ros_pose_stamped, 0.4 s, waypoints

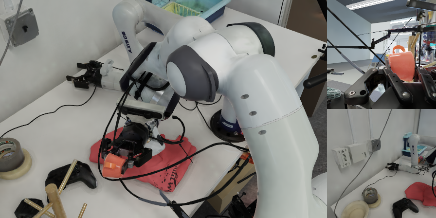R 408 148 258, -54 79 29, 83 56 2, 39. Camera -79 414 974, 55 -47 -69, -65 -76 0
pose: {position: {x: 0.4081, y: 0.1479, z: 0.2583}, orientation: {x: -0.274, y: -0.530, z: -0.382, w: 0.706}}
gripper: {position: 0.0394}

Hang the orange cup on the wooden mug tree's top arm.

pose: {position: {x: 0.4207, y: 0.1687, z: 0.2663}, orientation: {x: -0.281, y: -0.470, z: -0.443, w: 0.710}}
gripper: {position: 0.0000}
